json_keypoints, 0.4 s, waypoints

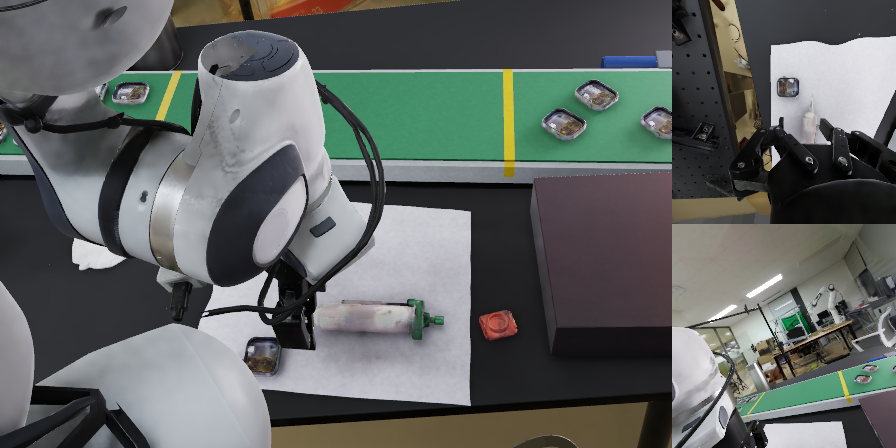R 327 -61 61, 2 1 -100, 100 -4 2, 66. Camera -123 -204 748, 63 14 -76, 9 -99 -11
{"arm": {"points": [324.1, -62.0, 180.7, 283.8, -59.2, 59.8, 369.8, -62.3, 61.7]}}

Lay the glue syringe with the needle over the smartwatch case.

{"arm": {"points": [348.6, -109.0, 170.3, 304.2, -106.5, 50.4, 392.3, -110.5, 50.2]}}
